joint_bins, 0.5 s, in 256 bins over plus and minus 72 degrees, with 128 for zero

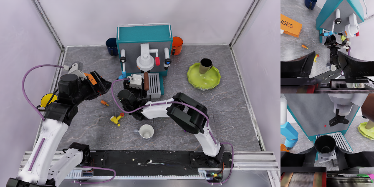R joints 60 124 73 31 71 19, 373 48 109, 97 -19 -13, -19 -98 -1, 65. L joints -12 48 51 -31 9 -35, 266 200 254, 82 -34 -47, -1 -82 58, 84. Camera -162 11 952, 49 3 -87, 1 -100 -2

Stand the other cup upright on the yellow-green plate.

131 128 131 119 134 135 74 128 128 128 128 128 128 255
